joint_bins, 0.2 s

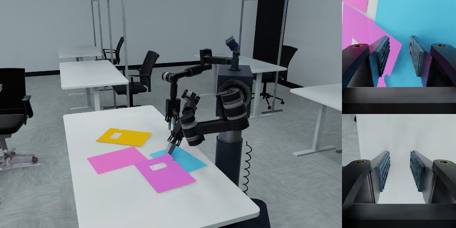R joints -5 49 -95 85 85 -73, 442 -225 50, 4 2 -100, 81 59 5, 28. L joints 19 105 -71 138 -113 127, 402 104 34, 42 44 -80, -34 -74 -58, 27. Torso joints 162. Base. Head 0 36. Camera 109 1693 860, 16 -92 -34, -98 -17 0

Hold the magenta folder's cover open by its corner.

128 128 128 128 128 128 91 134 131 132 141 124 117 89 128 128 128 128 128 128
